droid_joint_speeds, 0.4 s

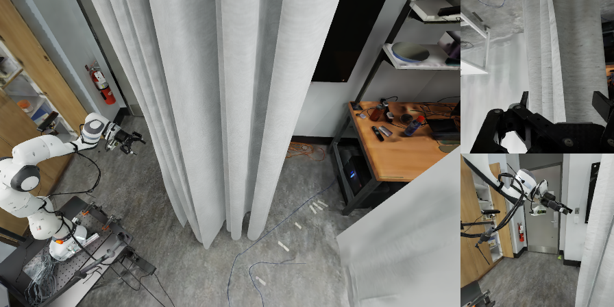R joints -25 2 27 -114 -66 107 111, 590 -193 1238, 12 -86 -50, 99 14 0, 88. Camera 111 -1111 2391, 51 30 -81, 50 -87 0

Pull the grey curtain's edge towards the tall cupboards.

[-0.04, 0.03, -0.05, 0.03, -0.04, 0.07, -0.04, 0.00]
